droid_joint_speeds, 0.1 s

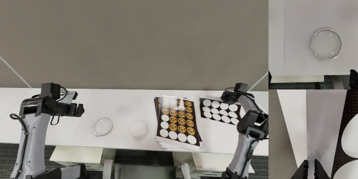R joints -25 143 127 -37 -8 80, 582 -640 91, 60 -13 -79, -77 18 -61, 11. L joints 12 77 100 -85 7 12, 275 440 324, 48 -1 -88, -3 -100 0, 94. Camera -55 75 856, 69 5 -73, 4 -100 -2

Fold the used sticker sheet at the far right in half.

[-0.03, -0.27, -0.17, -0.09, -0.01, -0.02, 0.54, 0.00, 0.00, 0.00, 0.00, 0.00, 0.00, 0.00]
